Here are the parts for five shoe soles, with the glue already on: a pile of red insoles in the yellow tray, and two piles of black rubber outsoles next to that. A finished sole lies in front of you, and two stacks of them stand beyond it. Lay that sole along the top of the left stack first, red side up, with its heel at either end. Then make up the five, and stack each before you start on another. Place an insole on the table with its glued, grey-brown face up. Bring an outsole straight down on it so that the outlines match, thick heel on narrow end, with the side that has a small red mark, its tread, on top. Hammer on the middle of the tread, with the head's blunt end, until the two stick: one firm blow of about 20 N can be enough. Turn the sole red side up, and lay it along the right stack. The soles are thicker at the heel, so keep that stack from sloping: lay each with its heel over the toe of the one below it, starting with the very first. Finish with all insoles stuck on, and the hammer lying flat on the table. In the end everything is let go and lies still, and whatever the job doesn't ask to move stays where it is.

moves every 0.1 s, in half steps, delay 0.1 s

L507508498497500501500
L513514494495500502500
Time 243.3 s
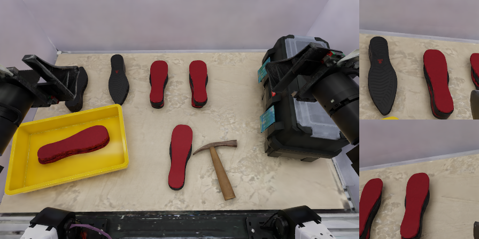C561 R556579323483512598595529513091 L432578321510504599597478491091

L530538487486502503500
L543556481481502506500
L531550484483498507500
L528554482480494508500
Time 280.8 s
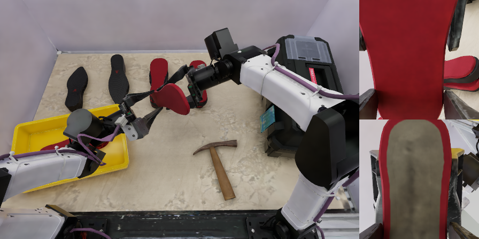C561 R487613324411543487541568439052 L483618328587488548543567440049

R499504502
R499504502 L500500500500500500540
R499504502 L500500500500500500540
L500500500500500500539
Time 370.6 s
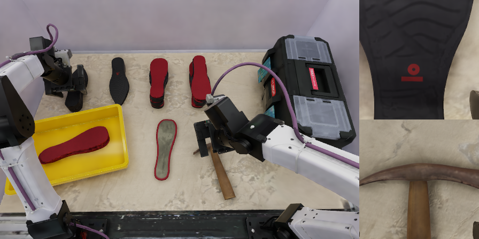C561 R528652307488588545597500525089 L391665369493591541599501516089

L500498500500500500460
L500498500500500500460
L499498502500500500460
L499498502502500501460
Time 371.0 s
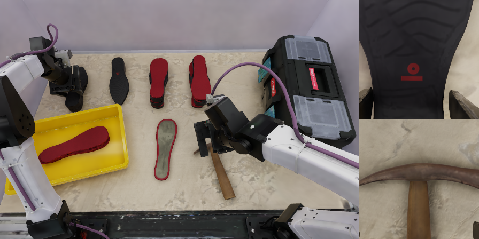C561 R528652307488588545597500525089 L391665369493591541599501516057

L497498501502500501460
L499498502502500501460
L499492502
L499484504
L499466504
L498446506
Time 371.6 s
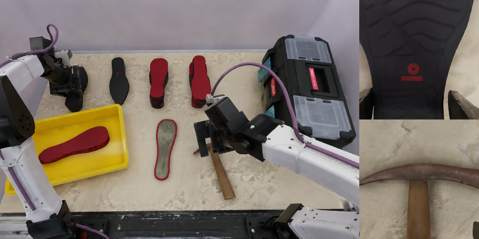C561 R528652307488588545597500525089 L391665369493591540599501516056

L500420506
L503404503
L519400481
L535400462500502500490
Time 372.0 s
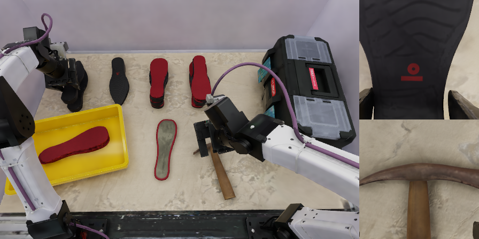C561 R528652307488588545597500525089 L391655371493591541599501516056

L551408440
L558406434504504499490
L558416427506504500490
L556430427
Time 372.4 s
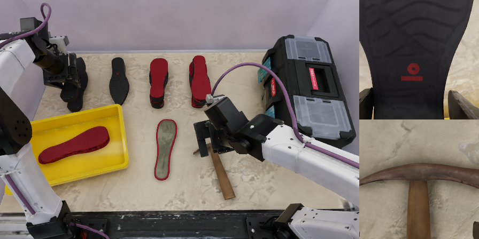C561 R528652307488588545597500525089 L400644363495591540599500513056

L555442429504502501490
L555448429
L541458447
L541460445504500499490
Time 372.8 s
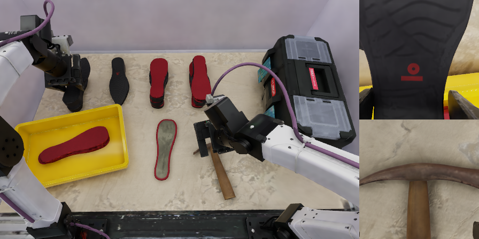C561 R528652307488588545597500525089 L409637353496591541599500510056

L543464441
L553468430502502501490
L543468445
L544468448
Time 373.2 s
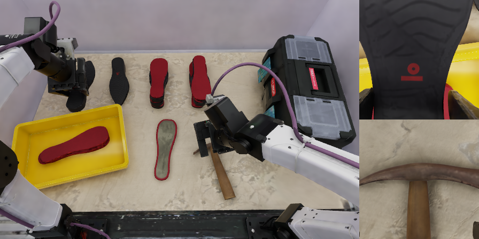C561 R528652307488588545597500525089 L417633345497591541600500508056

L544478442504500501490
L553484430
L544484442
L545484446504500499490
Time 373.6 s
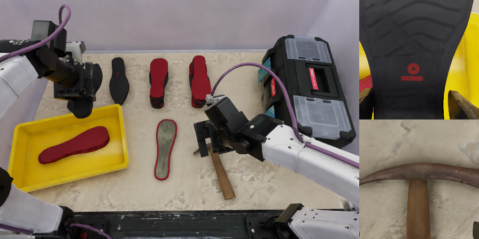C561 R528652307488589545597500525089 L426630337498591542600500505056

L545490446
L556498433502500501490
L546496449
L545498450504500499490
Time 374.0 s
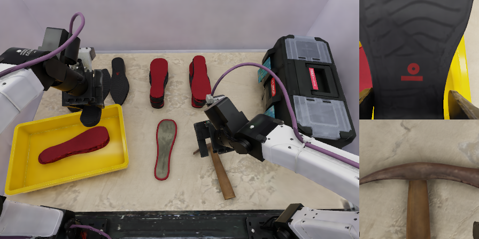C561 R528652306488589545597500525089 L435629329500591542600499502056

L544504450
L553512442503498503490
L546506455
L544508461506498500490
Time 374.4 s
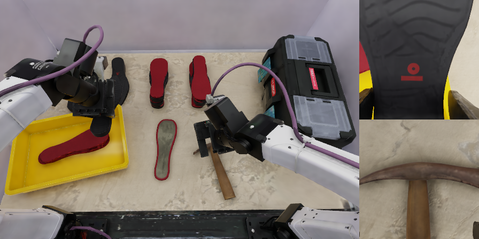C561 R528652306488589545597500525089 L444630321501591542600499498056

L542516460506494500490
L553524453506496502490
L546516466506496500490
L547518475509496499490
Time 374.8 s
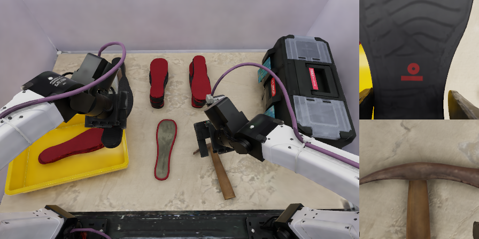C561 R528652306488589545597500525089 L453634313502591541600500495056

L545524480509494499490
L554534473509494499490
L546526478509496499490
L546532485509494499490
